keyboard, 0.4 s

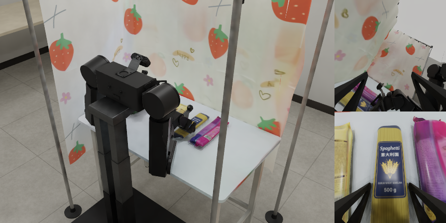R 117 1205 1602, 41 77 49, 76 0 -65, 84. L -41 981 1739, 78 -57 -25, -57 -50 -66, 99. Camera 1225, 0 56 83, 100 0 0

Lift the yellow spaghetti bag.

R> a8 r39 w10 i1 q1 z16
